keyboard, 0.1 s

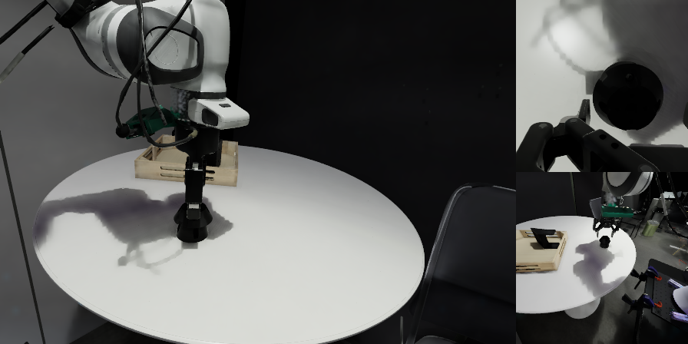R -91 258 458, 0 100 2, -17 -2 99, 87. Camera 319, 4 36 93, 99 -12 0

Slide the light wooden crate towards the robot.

> a4 r11 w7 x40
